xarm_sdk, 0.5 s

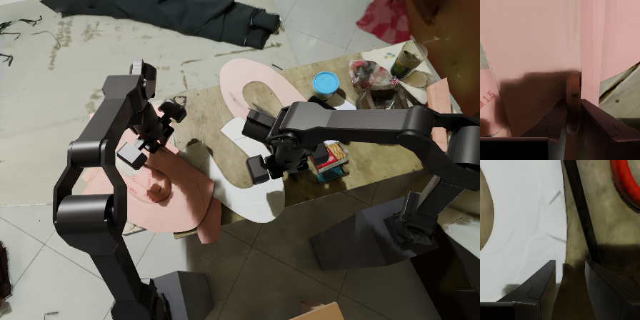R 216 -78 37, -3 -1 -100, 1 -100 1, 20. L 375 203 44, -2 -1 -100, 61 -79 -1, 7. Camera 12 102 750, 35 -11 -93, -30 -95 0
right.set_servo_cartesian([215.5, -78.0, 37.0, 179.3, 1.5, 0.5])
right.set_gripper_position(201)
left.set_servo_cartesian([375.4, 202.5, 44.2, -179.7, 0.9, 37.5])
left.set_gripper_position(68)

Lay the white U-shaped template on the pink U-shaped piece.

right.set_servo_cartesian([215.9, -74.2, 28.9, 179.4, 1.8, 0.4])
right.set_gripper_position(199)
left.set_servo_cartesian([375.4, 202.5, 44.1, -179.7, 0.9, 37.6])
left.set_gripper_position(0)
